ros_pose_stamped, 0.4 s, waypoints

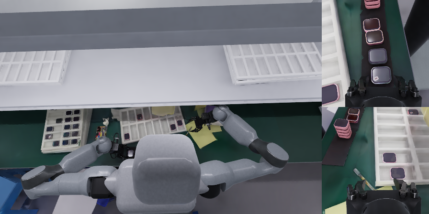R 362 -229 103, -5 52 -85, 98 18 5, 69. L 193 224 38, -4 -40 -92, -100 10 0, 59. Camera 6 -33 1343, 39 1 -92, -2 -100 -2
right_pose: {position: {x: 0.3620, y: -0.2291, z: 0.1027}, orientation: {x: -0.611, y: -0.743, z: -0.193, w: 0.193}}
right_gripper: {position: 0.0692}
left_pose: {position: {x: 0.1934, y: 0.2245, z: 0.0381}, orientation: {x: 0.657, y: -0.725, z: 0.138, w: 0.152}}
left_gripper: {position: 0.0592}

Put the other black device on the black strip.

right_pose: {position: {x: 0.3620, y: -0.2290, z: 0.1028}, orientation: {x: -0.611, y: -0.744, z: -0.193, w: 0.193}}
right_gripper: {position: 0.0702}
left_pose: {position: {x: 0.1952, y: 0.2288, z: 0.0603}, orientation: {x: 0.657, y: -0.726, z: 0.139, w: 0.152}}
left_gripper: {position: 0.0582}
